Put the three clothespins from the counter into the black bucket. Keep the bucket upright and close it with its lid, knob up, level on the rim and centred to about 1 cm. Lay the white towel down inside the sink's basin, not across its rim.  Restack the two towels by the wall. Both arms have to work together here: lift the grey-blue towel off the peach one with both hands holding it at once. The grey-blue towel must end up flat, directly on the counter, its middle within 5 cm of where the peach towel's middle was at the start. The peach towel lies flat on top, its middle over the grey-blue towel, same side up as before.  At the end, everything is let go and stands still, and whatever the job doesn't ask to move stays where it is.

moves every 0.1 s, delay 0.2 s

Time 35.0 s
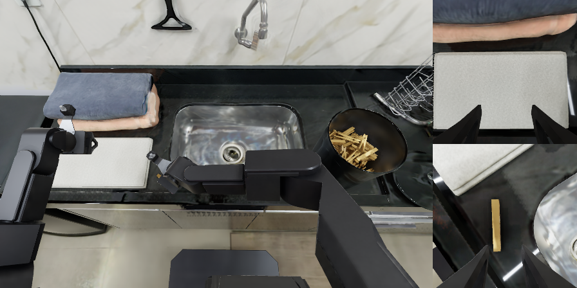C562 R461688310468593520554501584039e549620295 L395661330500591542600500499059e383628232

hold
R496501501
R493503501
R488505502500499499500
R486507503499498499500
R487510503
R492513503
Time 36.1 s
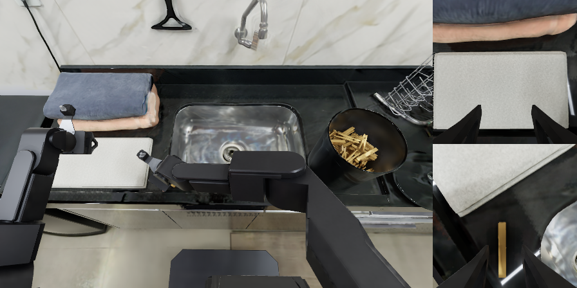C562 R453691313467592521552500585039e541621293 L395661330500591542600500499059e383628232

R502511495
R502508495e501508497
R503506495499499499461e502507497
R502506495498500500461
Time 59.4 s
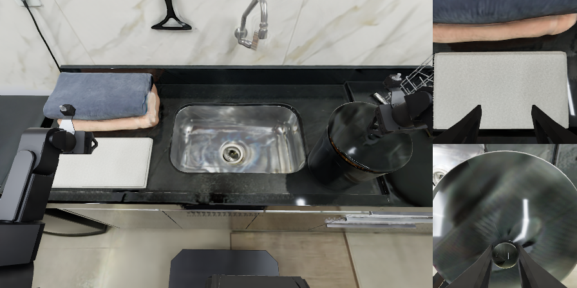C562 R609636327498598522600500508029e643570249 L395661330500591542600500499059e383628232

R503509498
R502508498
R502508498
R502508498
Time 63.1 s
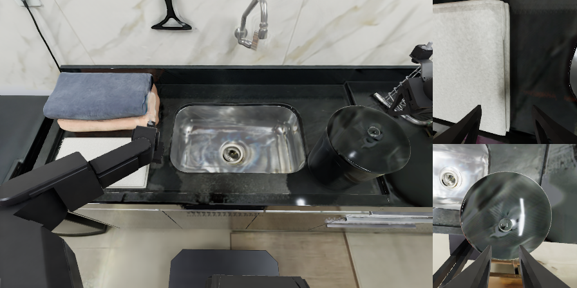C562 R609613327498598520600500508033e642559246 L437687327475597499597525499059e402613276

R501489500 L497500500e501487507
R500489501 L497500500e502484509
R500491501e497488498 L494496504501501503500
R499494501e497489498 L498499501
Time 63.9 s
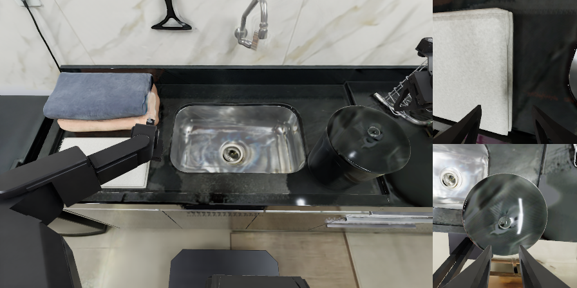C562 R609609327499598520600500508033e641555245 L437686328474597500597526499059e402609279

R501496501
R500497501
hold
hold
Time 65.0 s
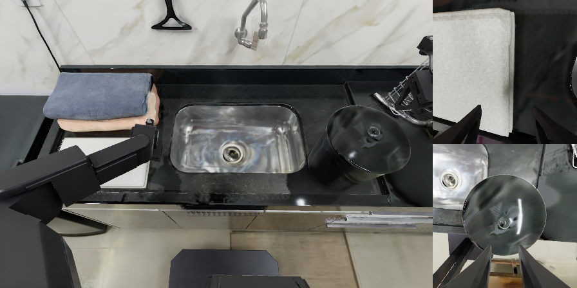C562 R610609327499598520600500508033e641554245 L436687328474597500597526499059e402609279

L496509495e501494503
L492506499
L495502502
L496504501
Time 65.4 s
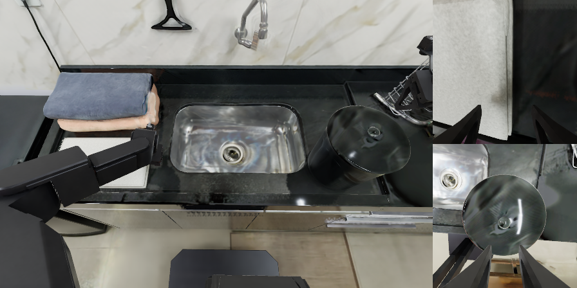C562 R610609327499598520600500508033e641554245 L436690325475597498597525499059e402608279

L496507500
L496509499
L497509499e502501501
L498511497e502501502
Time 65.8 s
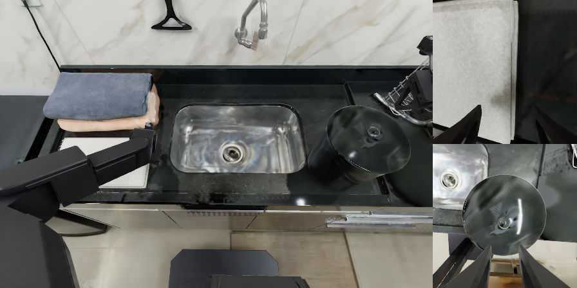C562 R610609327499598520600500508033e641554245 L434690327475597500597525499059e402608279

L497512496
L499510499
L500511498
L500511498
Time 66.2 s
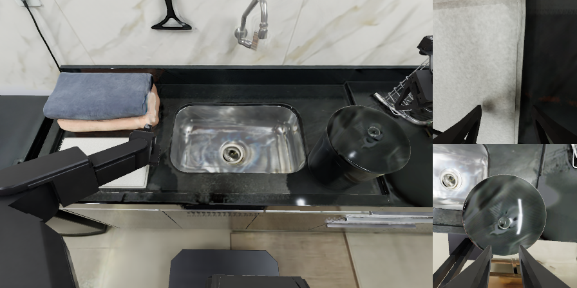C562 R610609327499598520600500508033e641554245 L432693327474597501597526500059e402608279

L500512496
L501512495
L503512494
L503511494498499499460
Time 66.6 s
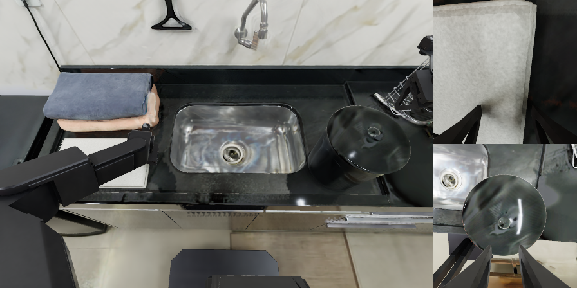C562 R610609327499598520600500508033e641554245 L431694328474596502596526500059e402608279

L504510494498500499460
L500500500500500500460
L500500500500500500472
L500500499500500500478
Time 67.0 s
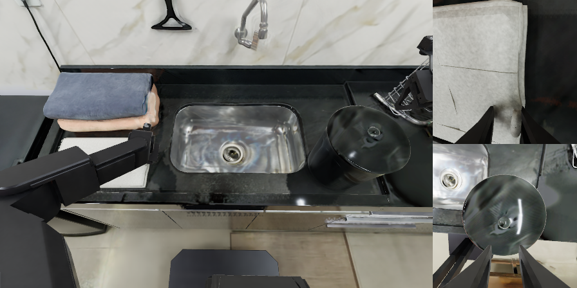C562 R610609327499598520600500508033e641554245 L432694329474597502597526500026e403608280

L500501498500500500479
L501501497499500500479
L501500497
L501500497
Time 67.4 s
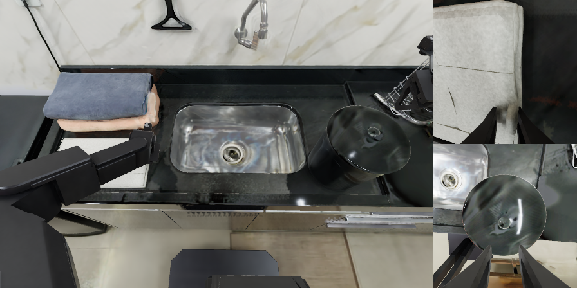C562 R610609327499598520600500508033e641554245 L432694329475597502597525500021e403608280

L501501497500500500482
L501501497500500500482
L501502497499500500483
L500502497
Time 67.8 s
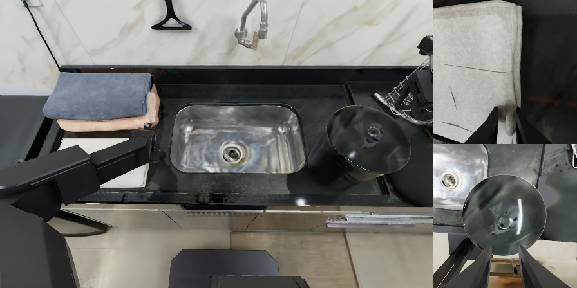C562 R610609327499598520600500508033e641554245 L432693329475597501597525500018e403608280

L500502497
L500502497
L500502497
L501499498500500500540
L501497499500500500540
L502493500500500500536
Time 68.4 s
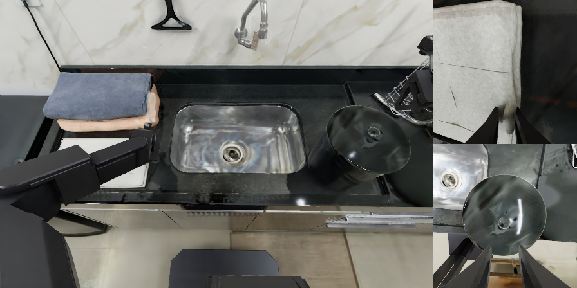C562 R610609327499598520600500508033e641554245 L433693329474597501597525500021e403608280

L504491500500501500516
L507487501
L507483503
L506483504
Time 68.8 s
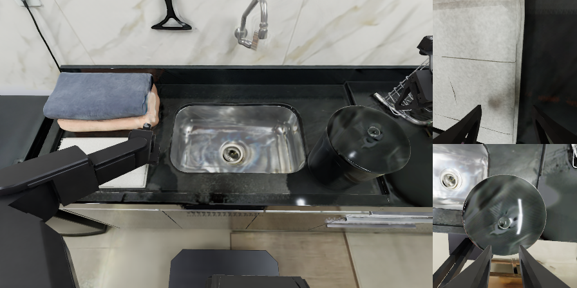C562 R610609327499598520600500508033e641554245 L433692327474597499597526501059e402607280

L506486503
L505490502
L504492503
L503495502e502491504
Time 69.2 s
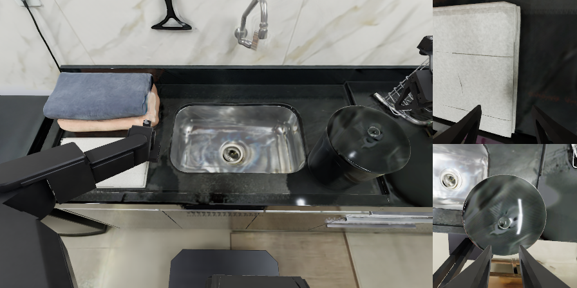C562 R610609327499598520600500508033e641554245 L434687327474597500597526501060e402604280

L502496503e502492504
L502496502
L503497502
L503498502
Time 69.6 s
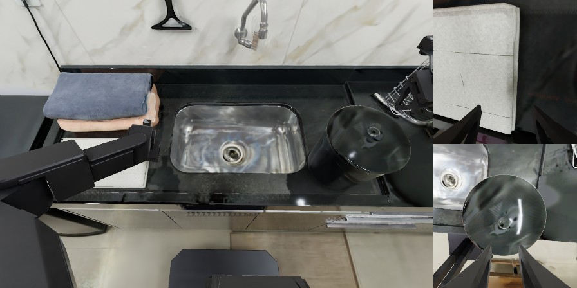C562 R610609327499598520600500508033e641554245 L434686327474597500597526500060e402602281

L503498502
L502498502
L503498502
L502499501
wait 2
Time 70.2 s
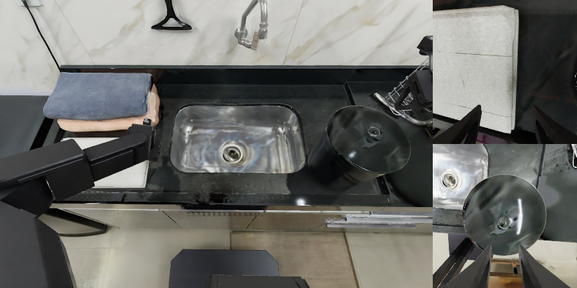C562 R610609327499598520600500508033e641554245 L434685327474597500597526500060e402602281

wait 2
L500502500
L499504500
L498507499
L497509498
L497510497
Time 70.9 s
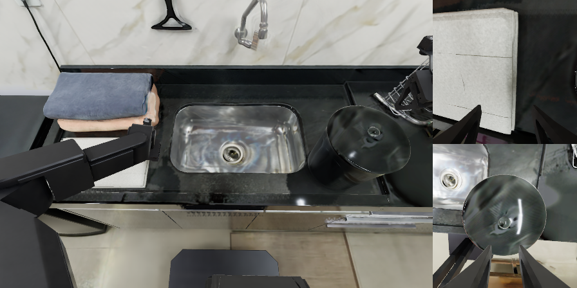C562 R610609327499598520600500508033e641554245 L434685328474597501597526500060e402602281

L496511496498498499500
L496514495497498499500
L496514495
L497513495
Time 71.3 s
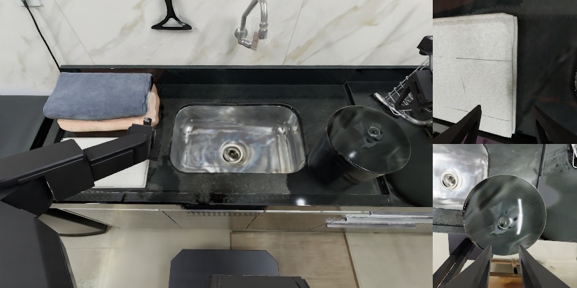C562 R610609327499598520600500508033e641554245 L434686329474597502597526499060e402602281

L498513496
L499513495
L499513496
L500513497
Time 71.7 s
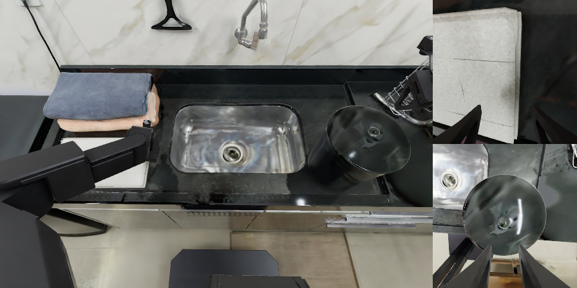C562 R610609327499598520600500508033e641554245 L433689328474596502596526499060e402604281

L500514497
L499514496
L499514496
L499514496
